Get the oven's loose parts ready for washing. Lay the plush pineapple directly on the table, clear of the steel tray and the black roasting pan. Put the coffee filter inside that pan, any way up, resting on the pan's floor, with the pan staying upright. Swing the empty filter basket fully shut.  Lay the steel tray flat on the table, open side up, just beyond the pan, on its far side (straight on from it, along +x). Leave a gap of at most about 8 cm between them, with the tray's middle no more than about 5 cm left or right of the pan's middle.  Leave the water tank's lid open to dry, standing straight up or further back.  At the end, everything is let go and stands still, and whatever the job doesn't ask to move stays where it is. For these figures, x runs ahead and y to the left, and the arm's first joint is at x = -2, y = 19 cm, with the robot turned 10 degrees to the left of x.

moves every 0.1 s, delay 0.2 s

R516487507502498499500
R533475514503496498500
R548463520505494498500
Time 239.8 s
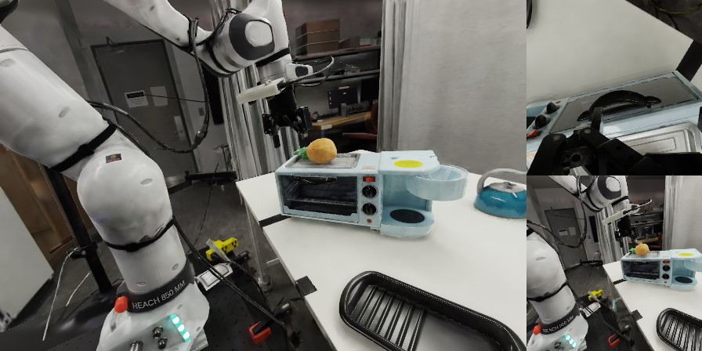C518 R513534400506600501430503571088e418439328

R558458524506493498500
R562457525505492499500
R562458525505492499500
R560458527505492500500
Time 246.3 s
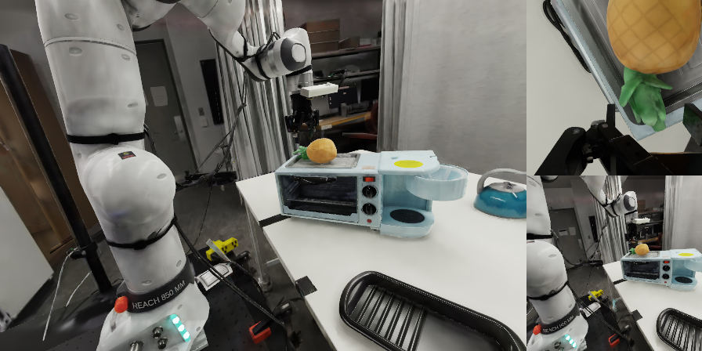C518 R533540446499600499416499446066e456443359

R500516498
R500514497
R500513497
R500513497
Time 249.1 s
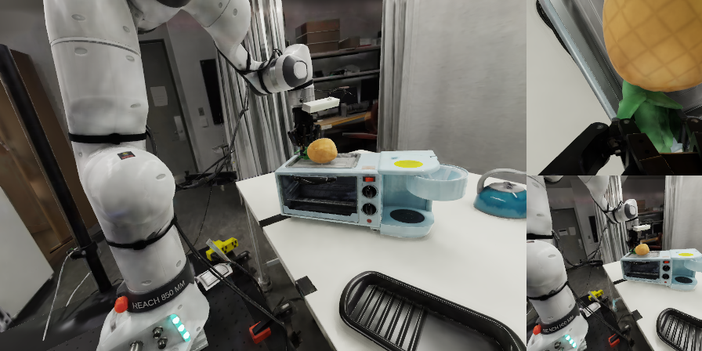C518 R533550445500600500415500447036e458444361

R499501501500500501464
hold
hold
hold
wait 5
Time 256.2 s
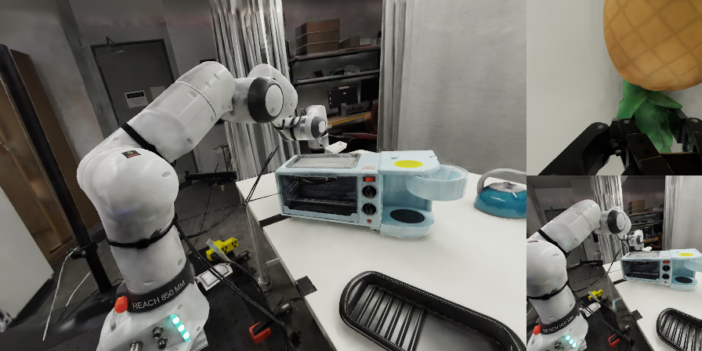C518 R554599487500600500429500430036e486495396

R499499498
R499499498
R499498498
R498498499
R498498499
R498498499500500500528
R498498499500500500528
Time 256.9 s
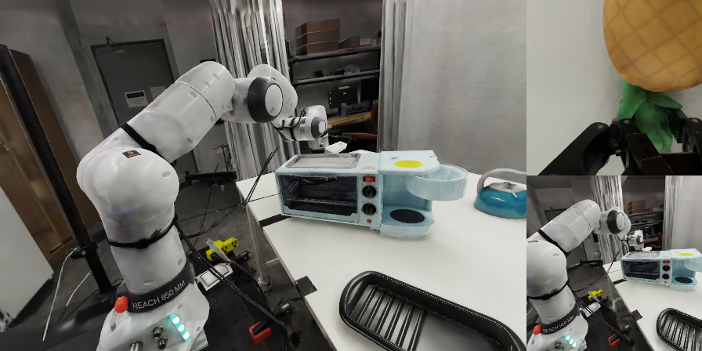C518 R554600487500600500429500430036e486495396

R499498500500500500527
R500497501501500500520
R501496502501500500512
R501496502
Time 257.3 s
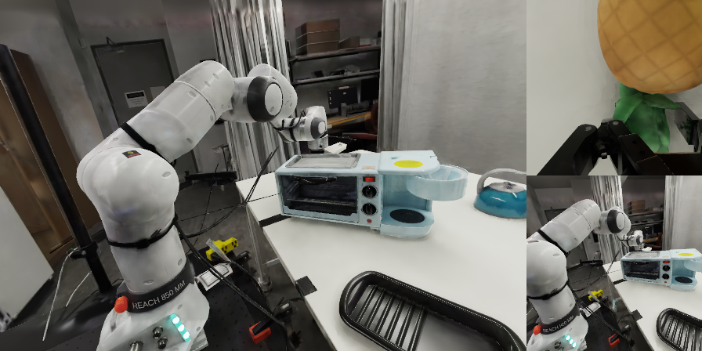C518 R553600486500600499429499430060e486494396

R501497502
hold
hold
hold
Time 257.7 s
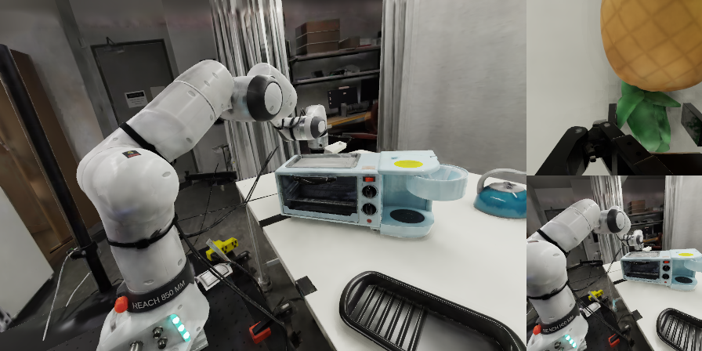C518 R554599487500600500429500430063e486494396

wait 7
R500476501
R500452501
R499429500
R498415499
R496410498
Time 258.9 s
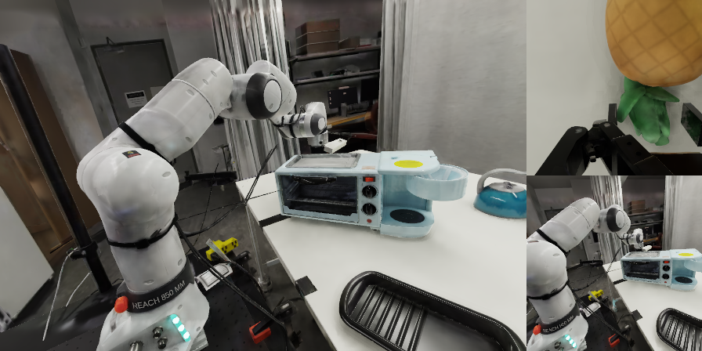C518 R555591487501600500429501430063e485490395

R495413498
R495417498
R496420498
R495425489500498502500
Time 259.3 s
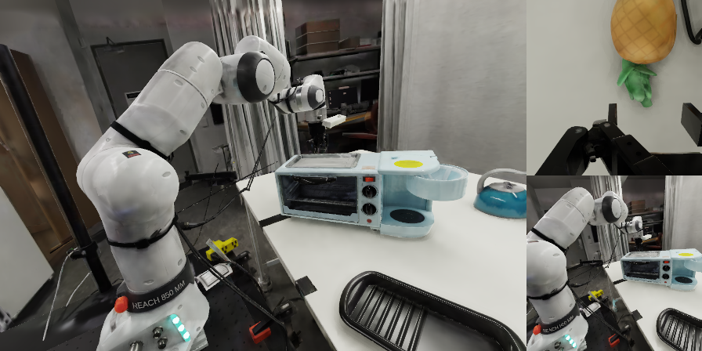C518 R555564487501600500428501430063e482481392

R493428480500497502500
R490447468500495502500
R488464458500494502500
R484479450499493502500
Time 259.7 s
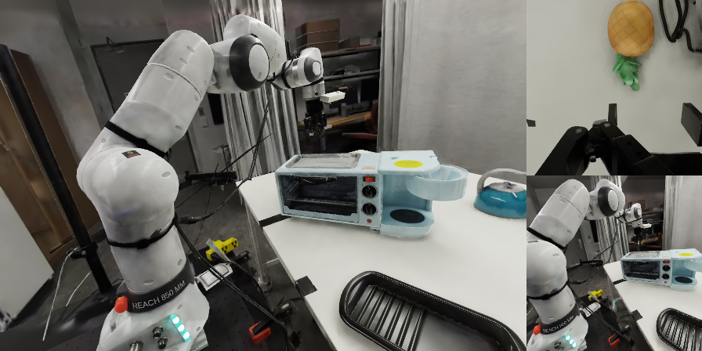C518 R554542484502600501429502430063e479473388

R484490458499495502500
R482497457500494501500
R481501456500494500500
R480503451500493500500
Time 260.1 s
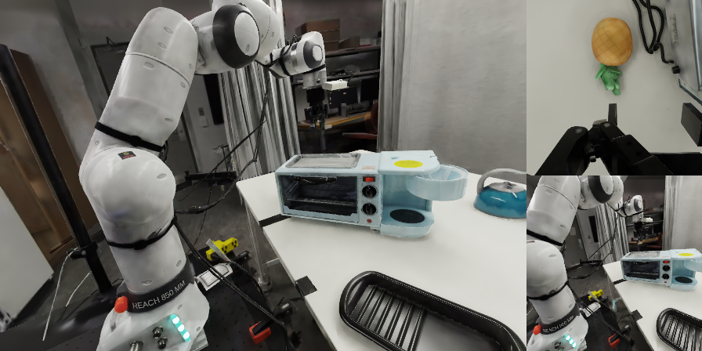C518 R552536472500600499432500427063e476463380

R482501458501494500500
R482500456501494500500
R481499455502494500500
R481500451502494499500
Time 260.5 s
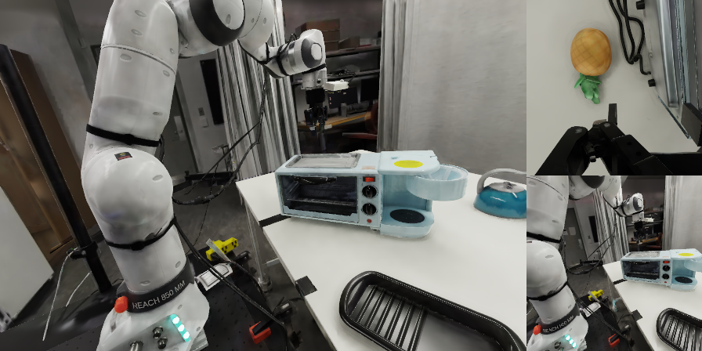C518 R549538460499600499435499424063e471454371

R483499460502494499500
R483499459501494499500
R482499458501494499500
R482499454502493499500
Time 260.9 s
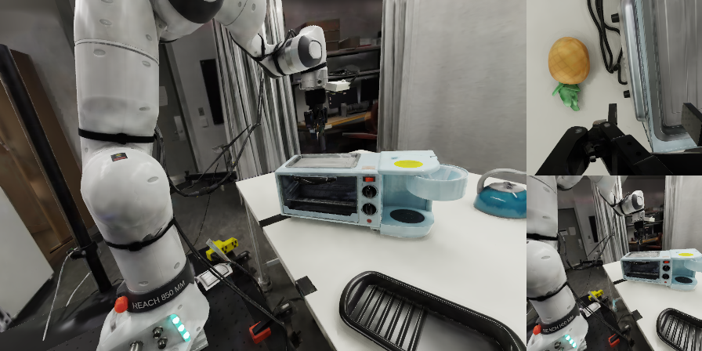C518 R545538448499600499438498422063e464447364

R485498462502494499500
R486498460502494499500
R486498458502494499500
R486499456502493499500
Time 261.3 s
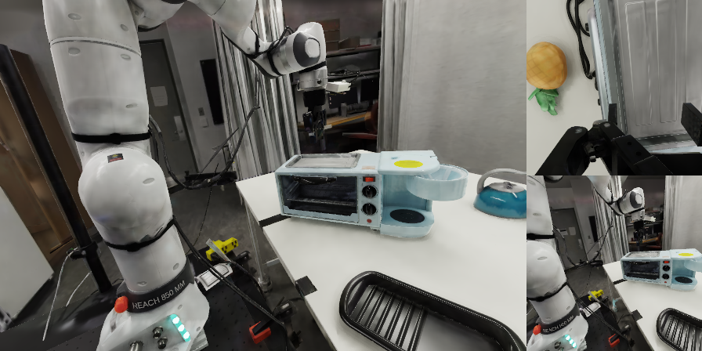C518 R541539436499600498441498419063e458443357

R488498462502494498500
R488497466502495498500
R489497472502495498500
R490497476502495498500
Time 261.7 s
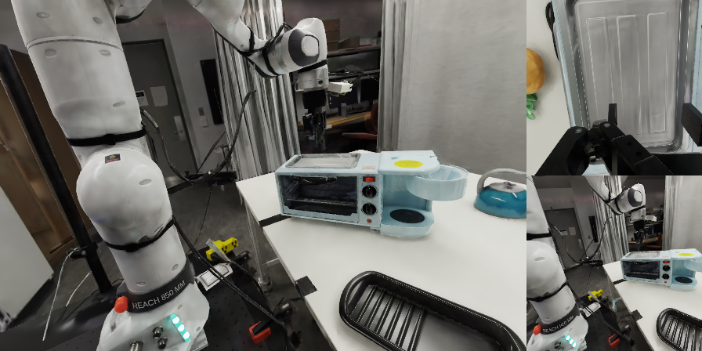C518 R538540424498600498444498417063e451440351

R493497479502495498500
R495497483502496498500
R496496487502496499500
R497496489502496499500
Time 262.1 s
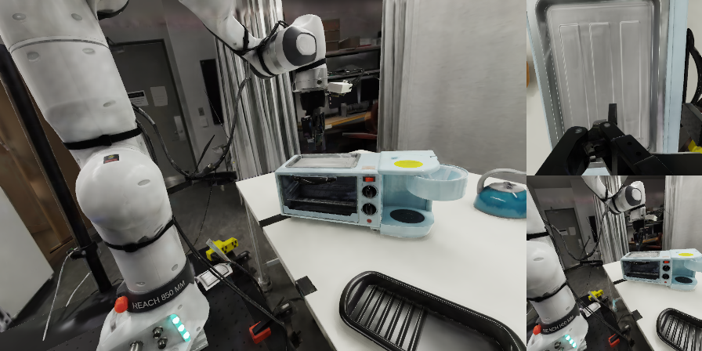C518 R536540417499600498446498416063e446439347

R498496491502497499500
R498496492502497498500
R498496492502497498500
R499496494502497498500
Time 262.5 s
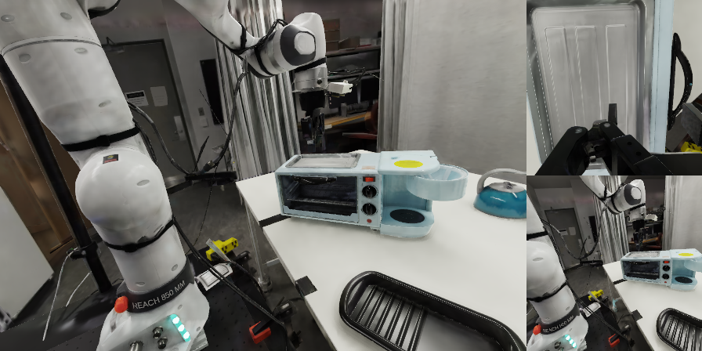C518 R534540414498600498447498415063e444438346

R500496496502497498500
R501496499502497499500
R501496501502497499500
R502496502502498499500
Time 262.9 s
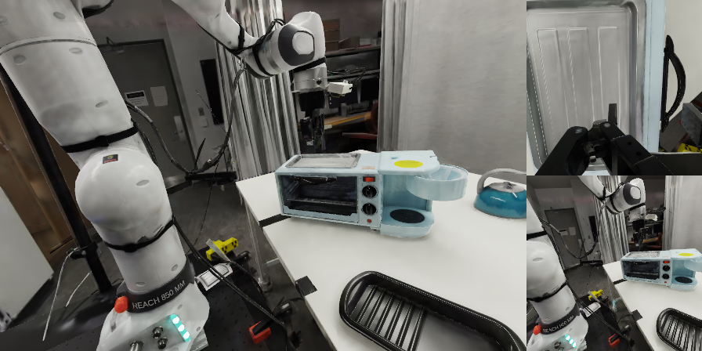C518 R534540412499600499448498415063e443438344

R502495502
R502496501
R501497500
hold
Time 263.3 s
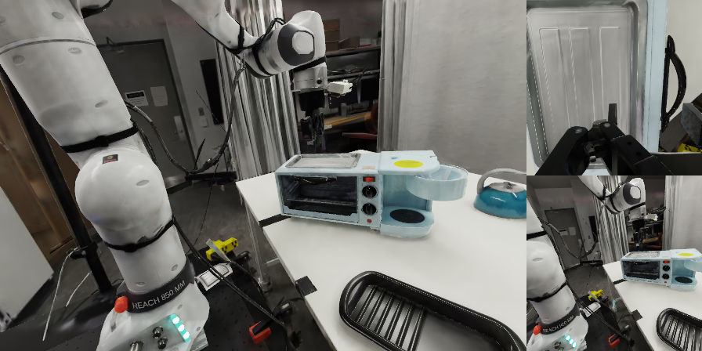C518 R534539412499600500449500414063e442438344

hold
hold
hold
hold
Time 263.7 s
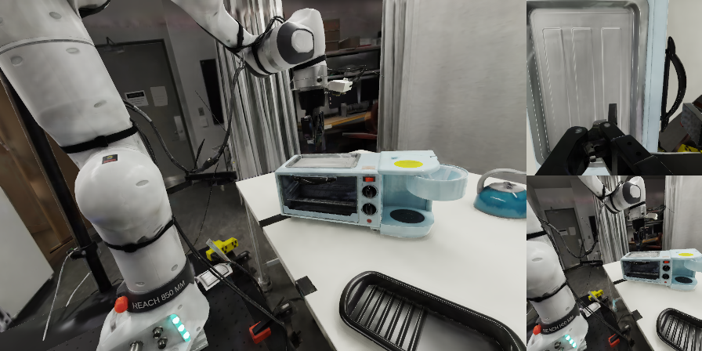C518 R534539412500600500449500414063e442438344

R500510501499500500465
R500520502499500500465
R501528502499500500469
R502530503499500500478
R502528504499500500487
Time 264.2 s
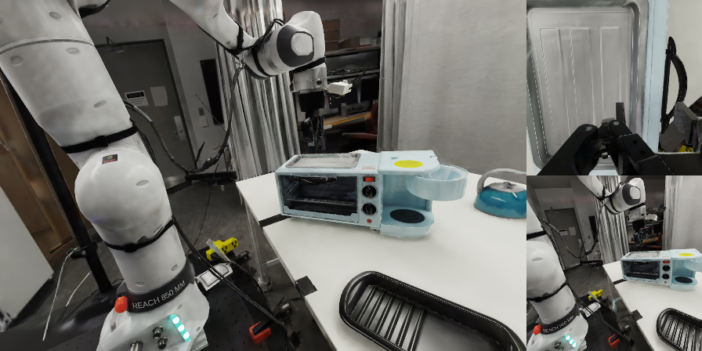C518 R534542411500600501449501414042e442438344

R503524504
R503520504
R503516504
R503512504
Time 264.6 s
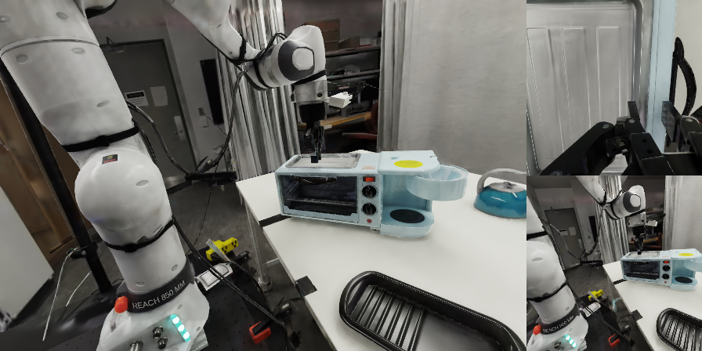C518 R534549411500600501449501414028e444438345

R503511504
R503511504
R502512504
R502513504
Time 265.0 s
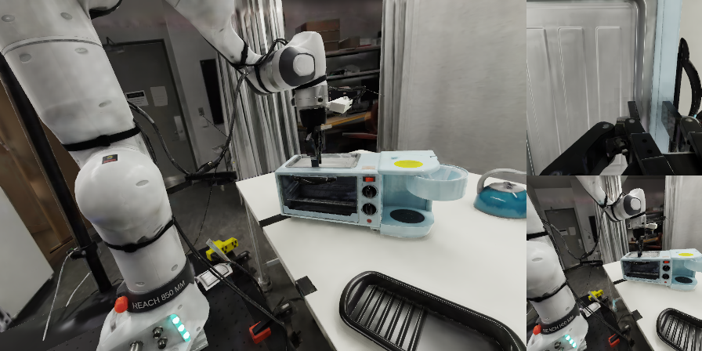C518 R534551412500600501449501414028e445438346

R502511504
R502508504
R503506504
R503505504
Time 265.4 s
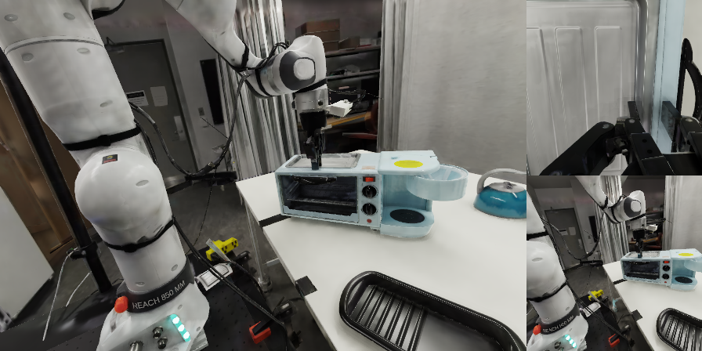C518 R534553411500600501449501414028e446438346

R503505504
R503505504
R503505503
R503505502
R502505501
R502505500
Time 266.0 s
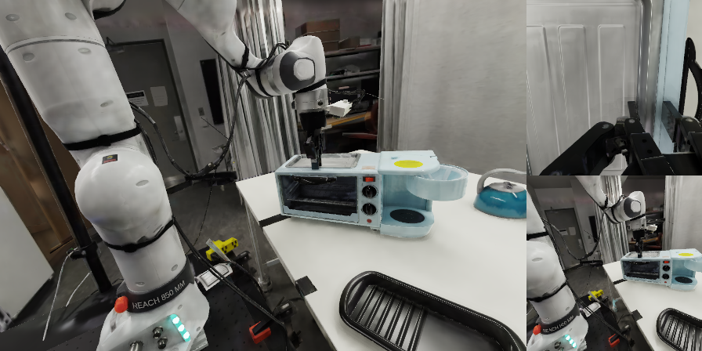C518 R534553412500600501450501413029e446438347

R502505500
R502505500
R502505500
R502505500
R502505500
R502505500
R502505500
R502502500499500501471
R502499500499500501471
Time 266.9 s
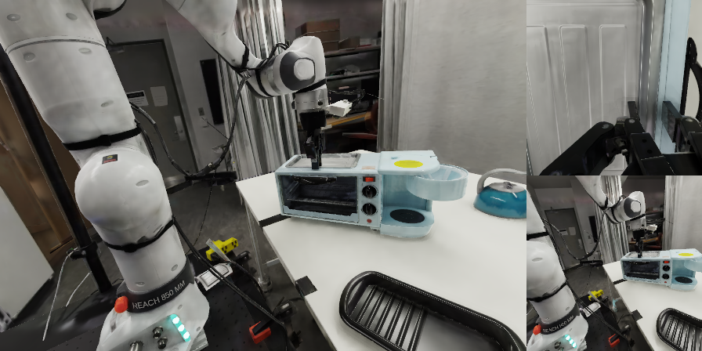C518 R534553412501600501450501414029e446438347

R502500501500500500474
R505500505501500499483
R505500506501500499485
R505500506501500499485
